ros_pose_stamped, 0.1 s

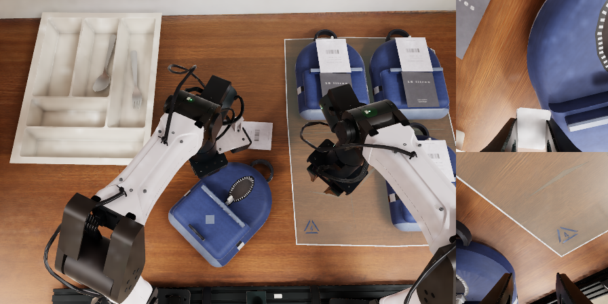R 261 -119 129, -16 14 -98, -66 -75 0, 32. L 297 130 117, -1 2 -100, -85 -52 0, 20. Camera 59 55 896, 32 3 -95, 5 -100 -2
right_pose: {position: {x: 0.2612, y: -0.1194, z: 0.1289}, orientation: {x: -0.931, y: 0.350, z: 0.099, w: 0.037}}
right_gripper: {position: 0.0316}
left_pose: {position: {x: 0.2968, y: 0.1303, z: 0.1175}, orientation: {x: -0.872, y: 0.490, z: 0.010, w: 0.004}}
left_gripper: {position: 0.0199}

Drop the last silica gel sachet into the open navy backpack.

right_pose: {position: {x: 0.2612, y: -0.1194, z: 0.1287}, orientation: {x: -0.931, y: 0.350, z: 0.099, w: 0.038}}
right_gripper: {position: 0.0321}
left_pose: {position: {x: 0.2872, y: 0.1039, z: 0.1275}, orientation: {x: -0.906, y: 0.422, z: 0.001, w: 0.004}}
left_gripper: {position: 0.0068}
